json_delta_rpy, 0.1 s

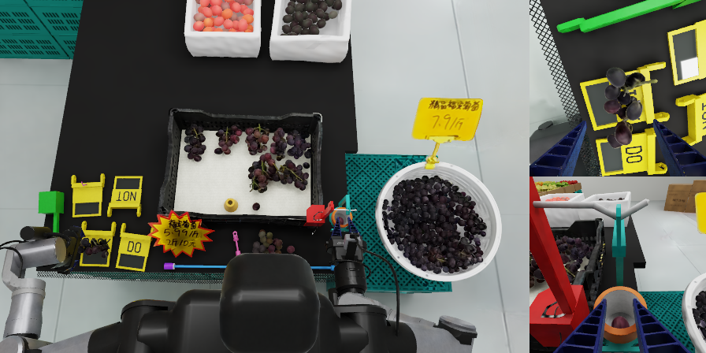R 317 -275 164, 97 0 -26, 0 -100 0, 32. L 224 572 105, 17 10 -98, 97 -19 15, 78. Camera 79 -8 1394, 29 -1 -96, 1 -100 2

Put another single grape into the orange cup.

{"right": {"position": {"x": -12.8, "y": -0.4, "z": 5.9}, "rotation": {"roll": -0.2, "pitch": -0.4, "yaw": 0.0}}}
